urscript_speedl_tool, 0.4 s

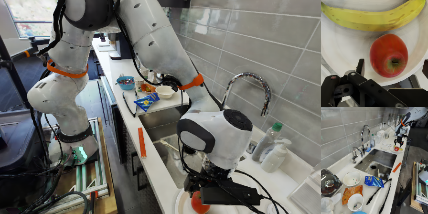R 176 557 279, -3 100 -1, -100 -3 1, 88. Camera 810, 3 56 83, 100 -5 0

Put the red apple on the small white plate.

speedl(in_tool([0.001, -0.001, 0.043, 0.00, 0.01, 0.00]), a=5)
rq_move(0)
